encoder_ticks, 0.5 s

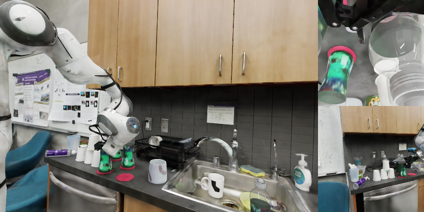R joints -28 -3 12 -145 80 118 44, 499 54 254, 39 78 -48, -89 46 3, 88. Camera -163 -563 499, 91 41 0, 41 -91 4
1728,2017,2188,400,2960,3392,2548,88

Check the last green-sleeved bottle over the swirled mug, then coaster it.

1708,1986,2156,393,2914,3353,2566,88
